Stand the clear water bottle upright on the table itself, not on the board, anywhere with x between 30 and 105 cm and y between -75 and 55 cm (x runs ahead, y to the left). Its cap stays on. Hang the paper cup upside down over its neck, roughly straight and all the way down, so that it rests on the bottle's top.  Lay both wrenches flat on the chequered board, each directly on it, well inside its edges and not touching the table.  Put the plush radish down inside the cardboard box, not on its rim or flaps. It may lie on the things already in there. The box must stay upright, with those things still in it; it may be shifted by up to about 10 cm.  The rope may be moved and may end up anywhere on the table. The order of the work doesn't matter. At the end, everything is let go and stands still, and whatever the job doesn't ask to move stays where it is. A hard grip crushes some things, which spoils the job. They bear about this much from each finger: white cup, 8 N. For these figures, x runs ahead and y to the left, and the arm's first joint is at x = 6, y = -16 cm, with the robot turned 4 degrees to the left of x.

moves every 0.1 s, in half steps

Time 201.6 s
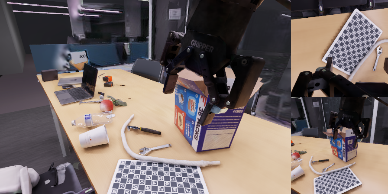C523 R516531308479597510452481586088e422440254

R502522523498502496460
R502542546496504495460
R503578583494508492460
R499604612490512489464
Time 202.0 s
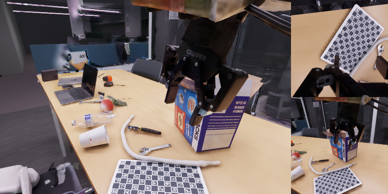C523 R517537315482598509452484586062e424439256

R494622630490514489473
R492628635490514489482
R492628635490516489492
R494628634492516488500
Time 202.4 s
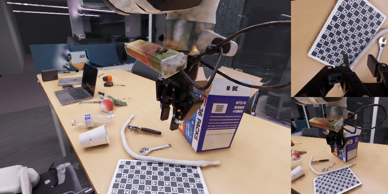C523 R515555334489599504455492589039e435437267

R492626635493516490500
R492628635493516490500
R492626635494514492500
R498626637494514492500
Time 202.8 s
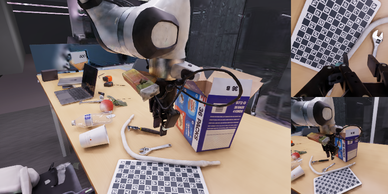C523 R511573353495600502460496592040e448439282

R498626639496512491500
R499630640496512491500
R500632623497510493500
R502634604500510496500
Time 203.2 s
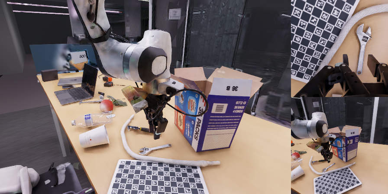C523 R509591371498600500464499593040e461446299

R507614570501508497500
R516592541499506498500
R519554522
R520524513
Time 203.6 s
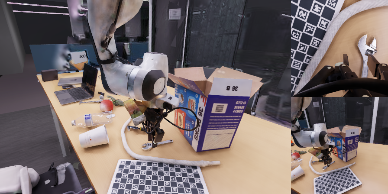C523 R508605377498600500466499594040e468454309

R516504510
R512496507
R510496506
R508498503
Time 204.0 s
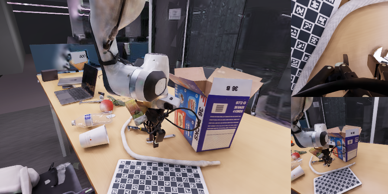C523 R509605378498600500466500594040e469455310

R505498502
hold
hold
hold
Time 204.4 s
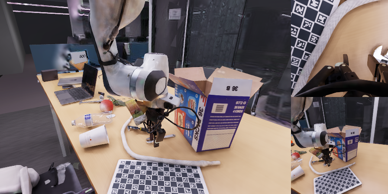C523 R510605378499600500467500594040e469455310

hold
R494480521502512499515
R486458540502524499515
R469442586500548500512
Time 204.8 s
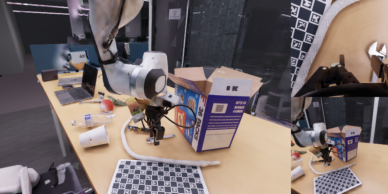C523 R510603382501600501474499597053e467455311

R449432620498570501500
R440426638497582504500
R437428644498584505500
R453456610498566505500
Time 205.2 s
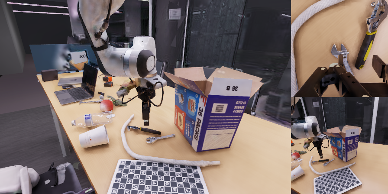C523 R502592402502600501511499599055e461456315

R471488577498550505500
R489510537496530506500
R497520512496516506500
R499516503497508508500
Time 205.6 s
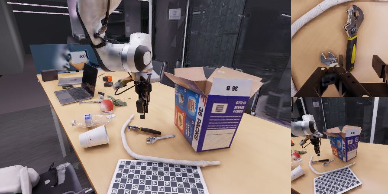C523 R500591409503600501526498596055e459458319

R496508500497506508500
R492502502499504507500
R489500501499502507500
R489500501498502505500
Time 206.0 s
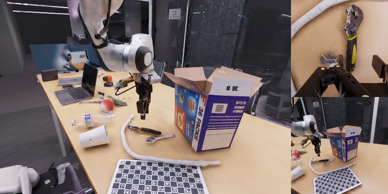C523 R500591409502600501529499596055e460458320

R491502500
R494502501
R496502500
hold
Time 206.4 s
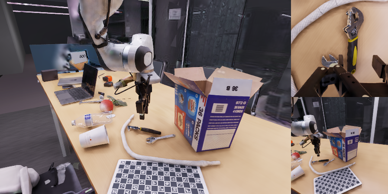C523 R499592409500600500530500596055e460459320

hold
hold
hold
R498530501500496500500
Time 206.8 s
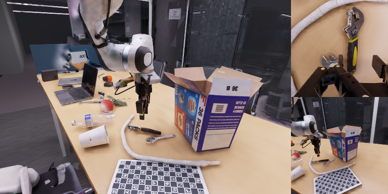C523 R499592409500600500529500596055e460459320

R495562504
R496586506
R500600509
R503588512
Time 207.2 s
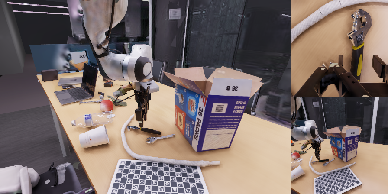C523 R498603408499600498527502596055e461463324

R506570513
R507546514
R508528512
R508516512
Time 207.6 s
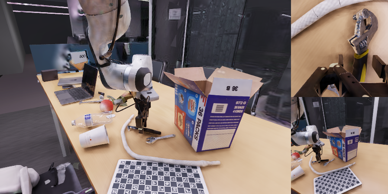C523 R498611408499600498527502596055e463468328

R507510510
R506506508
R505504506
R505504506504498498460
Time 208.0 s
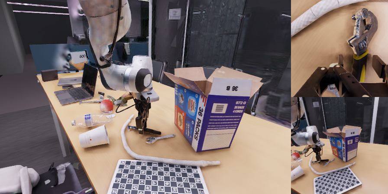C523 R498611409499600498527502596053e463469329

R505502506504498498460
R505502506504500498460
R504502505504500498460
R503502501502500499466
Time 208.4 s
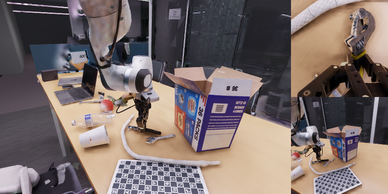C523 R498611410499600499527501596025e463469329

R502502499502500499475
R502502499502500499475
R501502497500500500475
R500502496
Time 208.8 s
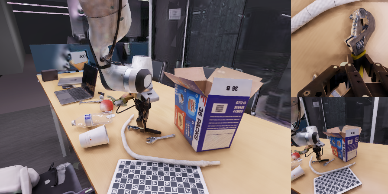C523 R498611410500600500527500596025e463469328

R500502496
R500502496
R500502496
R500502496
R500502496
R500474496
R500444496
R500428496
R499414494
R497422493
R494440492
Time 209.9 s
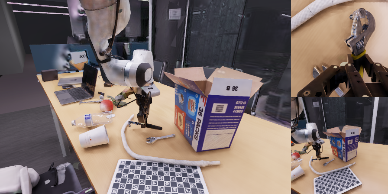C523 R499605411500600501527500596025e462466327

R492458488
R491470486
R492474488
R493472490
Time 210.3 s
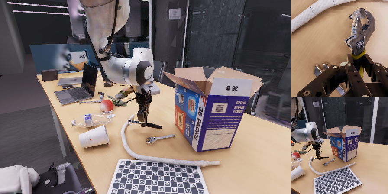C523 R499604410500600500527500596025e462465326

R494472492
R495476494
R496486495
R496496497
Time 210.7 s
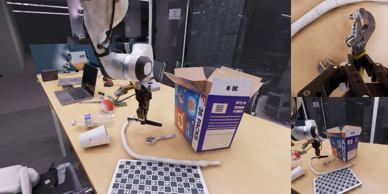C523 R499600409500600500527500596025e461463324

R497504499
R499506503
R500506504
R501504506
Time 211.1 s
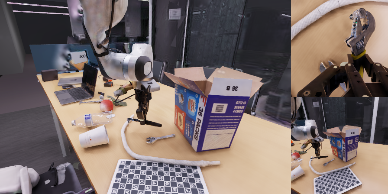C523 R498600409499600499527501596025e461462323

R501504506
R501504506
R501504506
R503504505
R503504505
R503504505
R503504505
R503504505
R503502507
R503502507
R503500505
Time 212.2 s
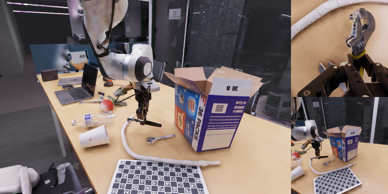C523 R498600409499600499527501596025e461463324

hold
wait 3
R504494471
R508486443500496500490
R516488387496492500490
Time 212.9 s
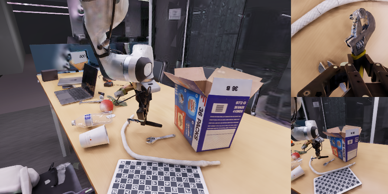C523 R499601408499600500526501597025e462462323

R522488336494488501490
R523484300492488502490
R521480283491486500490
R515476279491486500490
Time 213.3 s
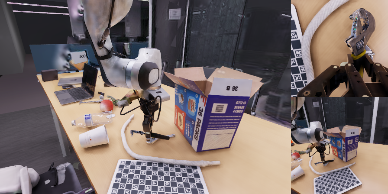C523 R505603384498600495521505598025e463456315

R511472281491484500490
R508470287492484497490
R508468292492482497490
R508466301493484499490
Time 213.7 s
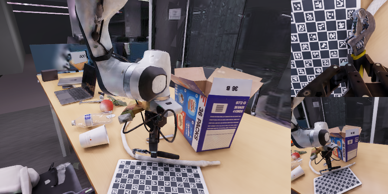C523 R509602356498599490515510598025e462449303

R507466308493484499490
R502488348496486500490
R496514386497488499490
R489530432499492498490
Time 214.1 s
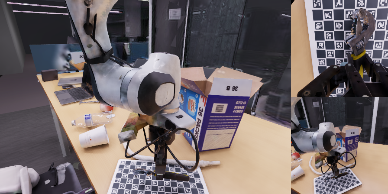C523 R511602335498599487510513599025e461445295

R488540461499494498490
R491536478
R497532484
R498524487
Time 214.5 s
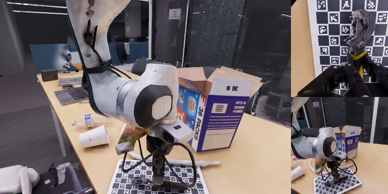C523 R510607333498599487509513599025e463446297

R500516487
R501508488
R502504490
R502504490499496498521
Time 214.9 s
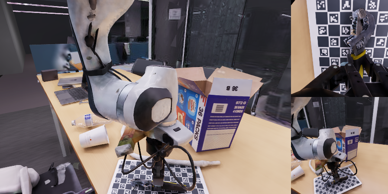C523 R510608332498599487509513599025e464447298

R501504488499496498521
R501504488499498498521
R499504489500500500514
R496502491500500500505
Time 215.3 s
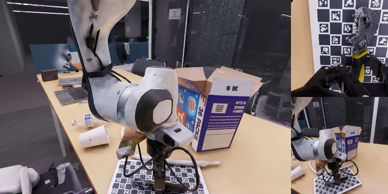C523 R511608332499599487507513599046e464447298

R496500495
R495498498
R496498500
R498496501
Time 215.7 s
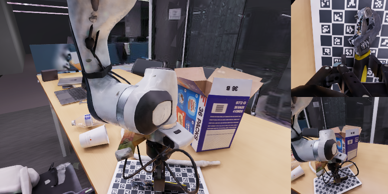C523 R510609331499599487507513599045e464447298

R498496501
R498496501
R498496501
R498496501
R498496501
R498496501
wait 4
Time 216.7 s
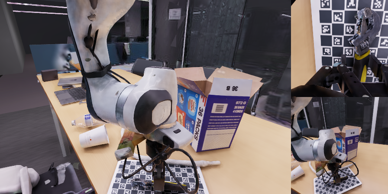C523 R510608331499599487507513599045e464447298

hold
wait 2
R500468504
R501434506
R506432553504490494494
